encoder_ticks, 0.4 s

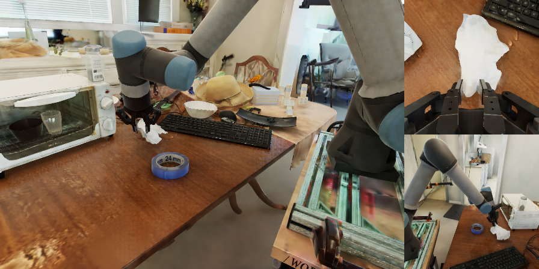R joints -179 -54 107 -152 -113 65, 624 55 84, 17 -38 -91, -91 -41 0, 24. Camera 241 653 388, 26 -87 -42, -95 -31 6
17,1428,3262,316,764,2788,24

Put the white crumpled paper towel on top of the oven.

41,1224,3249,538,761,2809,0
